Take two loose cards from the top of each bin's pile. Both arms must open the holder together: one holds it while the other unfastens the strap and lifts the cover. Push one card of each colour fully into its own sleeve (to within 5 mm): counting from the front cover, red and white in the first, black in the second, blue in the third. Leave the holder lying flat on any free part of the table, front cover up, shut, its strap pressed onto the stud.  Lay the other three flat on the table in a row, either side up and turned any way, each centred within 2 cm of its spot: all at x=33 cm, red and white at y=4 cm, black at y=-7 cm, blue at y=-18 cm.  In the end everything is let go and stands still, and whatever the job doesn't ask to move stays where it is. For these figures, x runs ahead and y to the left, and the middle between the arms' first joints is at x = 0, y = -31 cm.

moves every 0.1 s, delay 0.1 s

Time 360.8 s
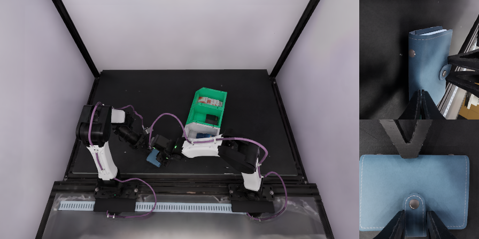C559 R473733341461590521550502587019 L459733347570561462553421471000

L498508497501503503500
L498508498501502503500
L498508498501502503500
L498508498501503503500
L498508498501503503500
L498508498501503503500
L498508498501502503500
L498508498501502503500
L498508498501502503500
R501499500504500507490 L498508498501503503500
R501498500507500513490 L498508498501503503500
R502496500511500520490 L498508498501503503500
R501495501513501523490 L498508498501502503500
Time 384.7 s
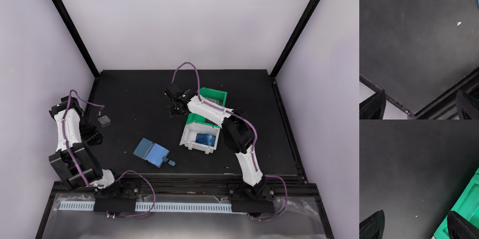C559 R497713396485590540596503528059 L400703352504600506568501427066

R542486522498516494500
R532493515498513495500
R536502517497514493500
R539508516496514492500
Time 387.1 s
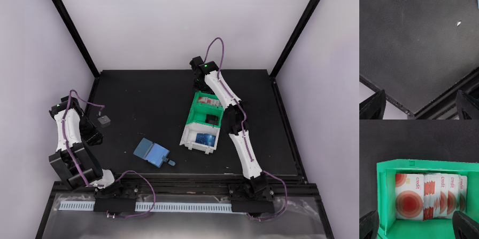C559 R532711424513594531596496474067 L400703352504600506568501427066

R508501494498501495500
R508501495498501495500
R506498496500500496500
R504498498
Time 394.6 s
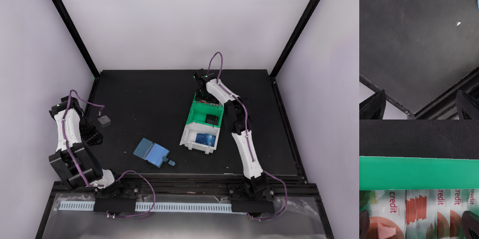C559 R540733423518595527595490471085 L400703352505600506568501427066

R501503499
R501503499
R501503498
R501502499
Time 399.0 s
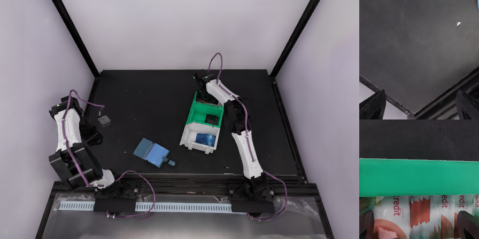C559 R540733423518594528595490471076 L400703352505600506568501427066

hold
R499501502
R499501502
R499501502
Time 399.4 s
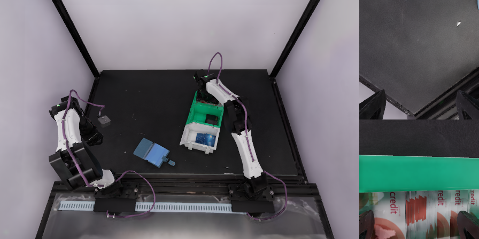C559 R540733423520594526595489471076 L400703352505600506568501427066

R499501502
R499501502
R499501501
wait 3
R499502501
R500502501500499501495
R499502500500499501495
R500502500
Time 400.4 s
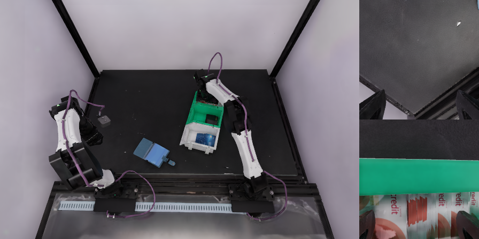C559 R540733423519594527595489470071 L400703352505600506568501427066

R499502499
R499502499
R499502498
R499502498
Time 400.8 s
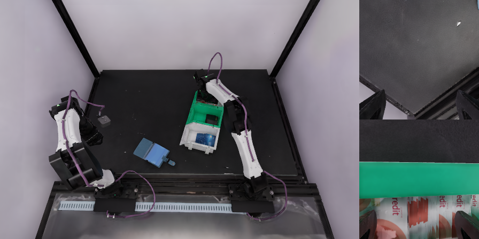C559 R540733424519594527595489470071 L400703352505600506568501427066

R499502498
R500501497
R500501496
R501501496
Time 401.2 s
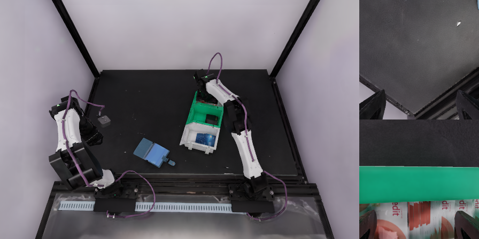C559 R540734424518594528595490471071 L400703352505600506568501427066

R501501496499500499495
R501500496499500499495
R501500496
R503500497
R504500497
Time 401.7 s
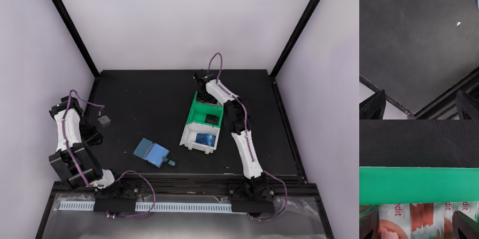C559 R539734424517594529595491471067 L400703352505600506568501427066

R504500497
R504500497499501499494
R504500497499500499494
R504499496
R504499495498500498500
R504499495498501497500
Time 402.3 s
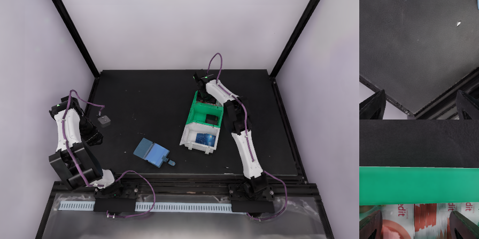C559 R538734425516594529595492471061 L400703352505600506568501427066

R504499495498501497500
R504499495498501497500
R505499496498501497500
R505499496498501497500
R506499496498501497500
R506499496498501497500
R506499496498501497500
R505499495498501497500
R505499495498501497500
R506499495498501497500
R508498495498501497500
R509498494498501497500
R509498494498501497500
R509498494498501497500
R509498494498500497500
R509498494498500497500
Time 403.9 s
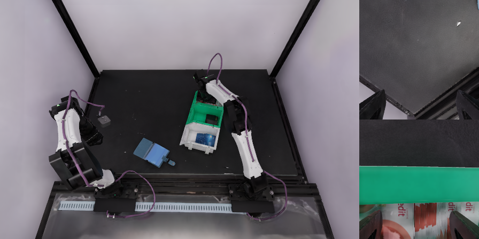C559 R538734425516594530595493471061 L400703352505600506568501427066

R509498494497501497500
R508498494497501497500
R508498494497501497500
R508497494497501497500
R508497494497501497500
R509497493497501497500
R510497493497501497500
R511497493497501497500
R511497493497501497500
R511497493497501497500
R511497493497501497500
R511496493497501497500
R511496493497501497500
R511497493497501497500
R511497493497501497500
R511497493497501497500
R511497493497501497500
R511496493497501497500
R511496493497501497500
R512495493497501497500
R512495493497501497500
R512495493497501497500
R512495493497501497500
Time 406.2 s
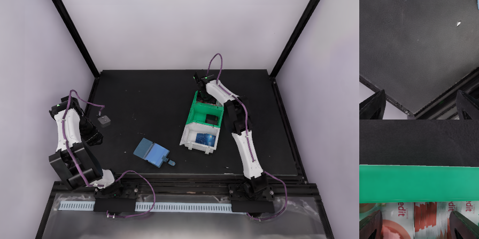C559 R538734425516594530596493472061 L400703352505600506568501427066

R512495493497501497500
R511495493497501497500
R510496493497501497500
R509496494498501497500
R508496495498501498500
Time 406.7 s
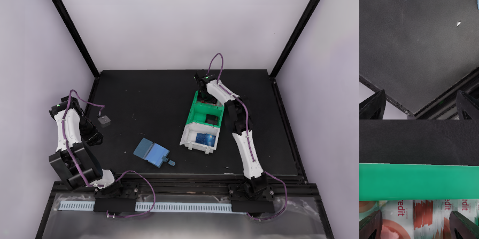C559 R540734424517594529596492472061 L400703352505600506568501427066

R506497496
R503498498
hold
hold
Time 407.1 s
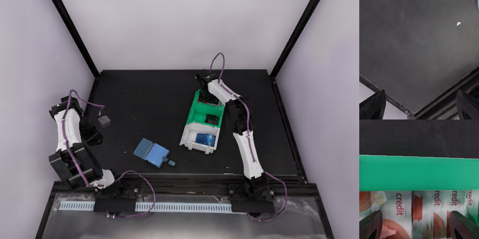C559 R541733422518595527595490471061 L400703352505600506568501427066

hold
R499499501501500499491
R499499501501500499491
R499499502501500499490
R498499502501500500495
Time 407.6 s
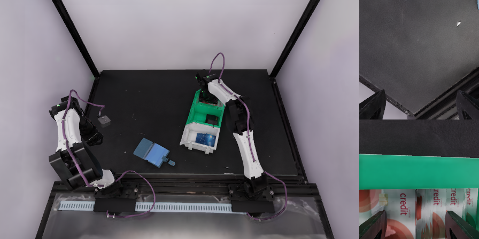C559 R542733422518595527595490471051 L400703352505600506568501427066

R498499502
R498500502
R498500502
R498500502
R498499502
R498499502
R498500502
R499499502
R499500502
R499500502
R499499502
R499500502
R499499502
R499500502
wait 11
R499499501500500500495
R499500501500500500495
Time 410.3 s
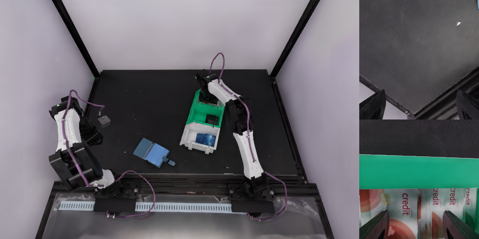C559 R542733422519594527595489471047 L400703352505600506568501427066

R499500500500500500493
R498500501
R498500500
R498501500
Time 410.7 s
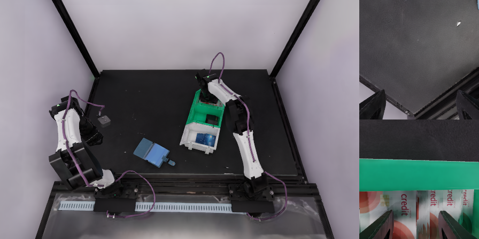C559 R542732423520594527595488471040 L400703352505600506568501427066

R498501500
R498501500
R498501500
hold
hold
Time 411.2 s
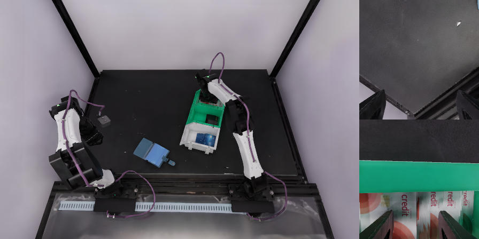C559 R542732423520594527595489471040 L400703352505600506568501427066

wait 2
R499496499
R499492499
R500491500
R500490500
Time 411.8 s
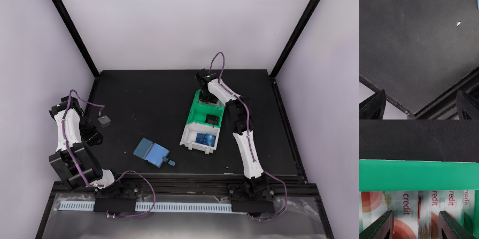C559 R542731423519594527595489471040 L400703352505600506568501427066

R498494502501500500505
R495497503502500500505
R492499505504500500520
R493501506504500500516
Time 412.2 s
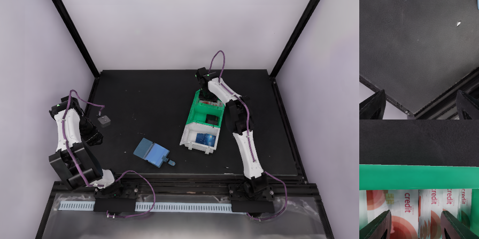C559 R542730423519594527595489471051 L400703352505600506568501427066

R491501507505500500510
R489501509506500499500
R487501510506500499500
R488499510507500499500
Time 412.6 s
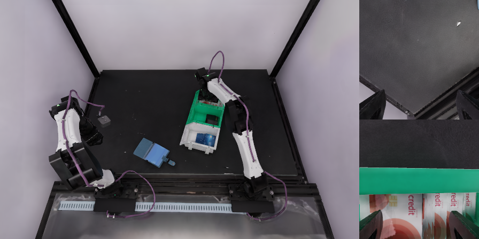C559 R540731424518594528595490471060 L400703352505600506568501427066

R491497509506500499500
R495495507506500499500
R497495506505501499500
R497495506505501499500
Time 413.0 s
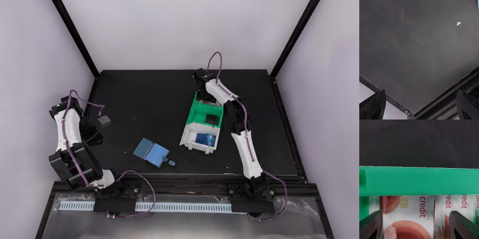C559 R538732425518594530595491472060 L400703352505600506568501427066

R498496505504501499500
R498496504504500499500
R498497503
R499498501
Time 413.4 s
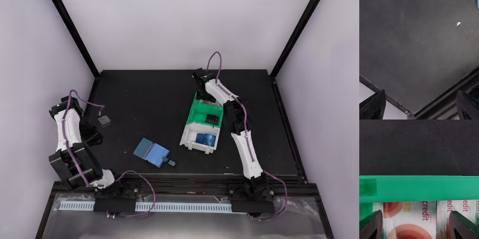C559 R538731427519592533595491471060 L400703352505600506568501427066

hold
R502500497
R502499498
R501497499
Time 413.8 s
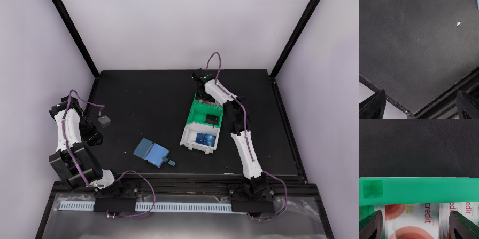C559 R538732426519592533595490471060 L400703352505600506568501427066

R500494501
R500494501
R500495501
R500495501
R500495500
R500495501
R500495500
R500495500
R500495500
R500496500
R500498500
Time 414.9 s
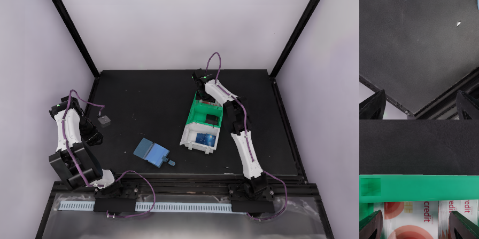C559 R538731426519592534595491471060 L400703352505600506568501427066

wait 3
R499505500
R497507500
R497508500
R496511500
R496513501
R496515501
R496518501
R496518500
R497518500
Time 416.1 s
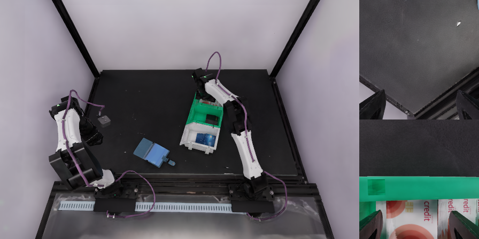C559 R537731427519592535595492471060 L400703352505600506568501427066

R497518499
R497517499
R497517499
R497516499
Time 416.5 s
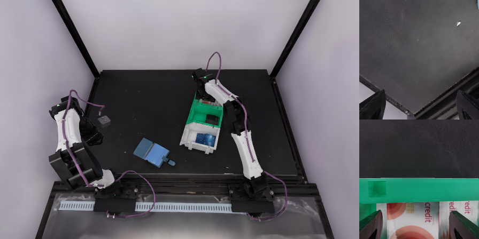C559 R537731427519592535595492471060 L400703352505600506568501427066

R497516499
R498515498
R498515497
R500512497
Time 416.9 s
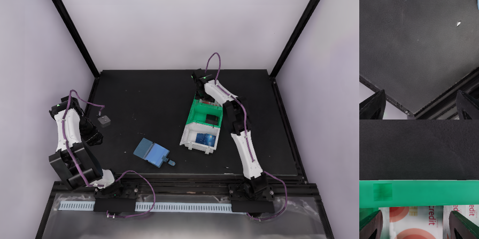C559 R537733427518592535595492471060 L400703352505600506568501427066

R501507498
R500502499
hold
R500502500
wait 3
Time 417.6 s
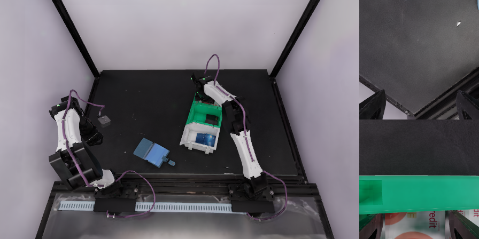C559 R537735427519592534595491471060 L400703352505600506568501427066

hold
hold
hold
R499500500
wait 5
R499500500500500500487
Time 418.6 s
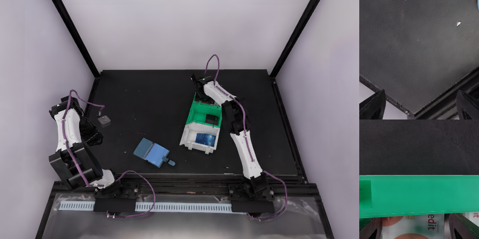C559 R537735426519592534595491471060 L400703352505600506568501427066

R499500500500500500487
R501500500500500499491
R501500500499500499495
R501500500500500499495
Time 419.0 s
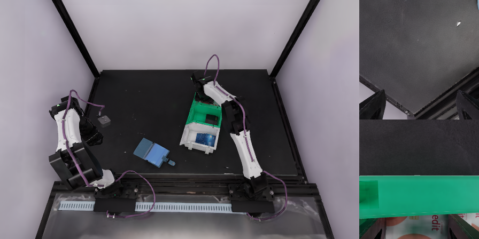C559 R537735427519592534595491471053 L400703352505600506568501427066

R501500500500500499495
R501500499500500499505
hold
hold
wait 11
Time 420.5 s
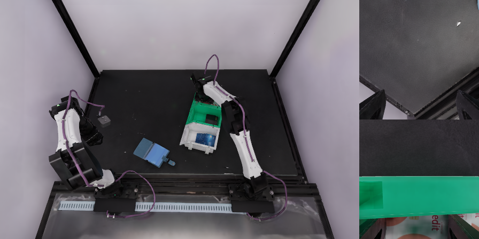C559 R536735427519592534595491471053 L400703352505600506568501427066

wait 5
R501495499
R501491499
R501481500
R500471500
R499456501501500501500
R496445504504500502500
R495439505505500503500
R495435504505500503500
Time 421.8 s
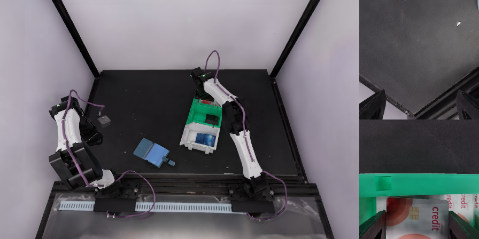C559 R536727426520592533595490471053 L400703352505600506568501427066

R496446503505500502500
R498464501503501502500
R501485496
R501490497
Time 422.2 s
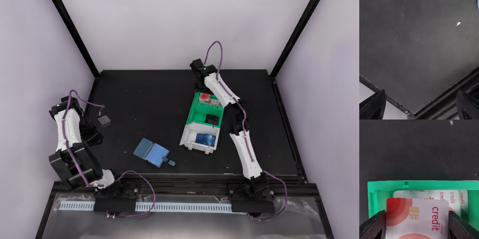C559 R535716427519592535595491471053 L400703352505600506568501427066

R499488502
R498487505503501502500
R498488505503500502500
R499493503
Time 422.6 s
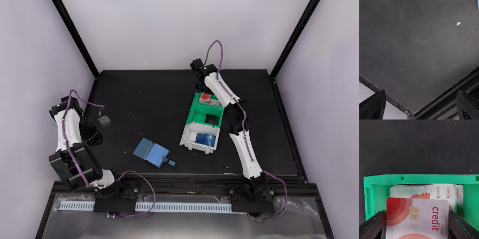C559 R535714427519591536595492470053 L400703352505600506568501427066

hold
hold
hold
R488497491500495500500
R476493483499490501500
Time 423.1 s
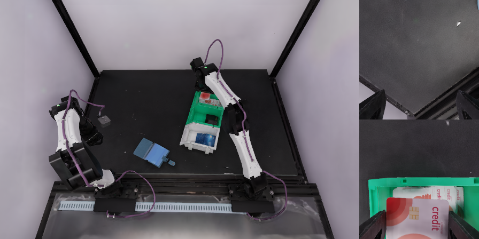C559 R535714427519591536595492470053 L400703352505600506568501427066

R465488476500486501500
R464474482503486504500
R463470481504485505500
R463471483505484506500
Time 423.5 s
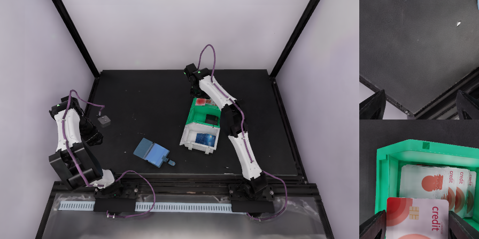C559 R526716419516593533598490482053 L400703352505600506568501427066

R463476479504483505500
R467478484505486505500
R463481484505485505500
R463484483505484506500
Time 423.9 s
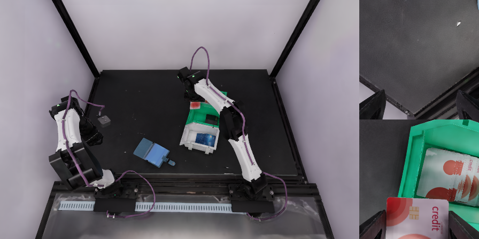C559 R517715413511593534599491495053 L400703352505600506568501427066

R461487479504483506500
R466485483504485506500
R462483484505485507500
R461484484505484507500
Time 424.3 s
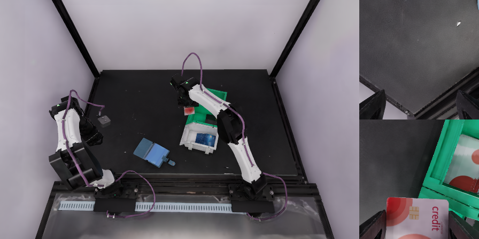C559 R507718406505594534599492509053 L400703352505600506568501427066

R459486479504483506500
R465485483504485506500
R463485482504485506500
R463485481503484507500
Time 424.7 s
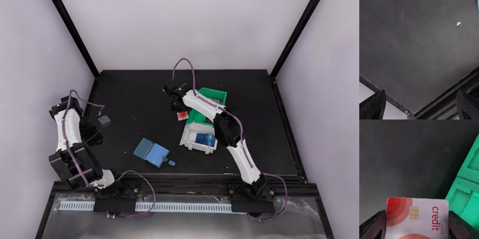C559 R497720399499594534597493522053 L400703352505600506568501427066

R460486479503483507500
R465485482503485507500
R463486480503484507500
R462487479503484507500
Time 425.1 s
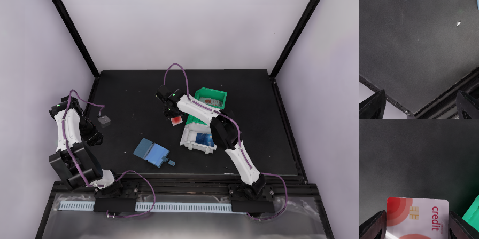C559 R488721393493594533593495535053 L400703352505600506568501427066

R459489477503483506500
R464489481502485506500
R462491479502484506500
R461494480501484506500
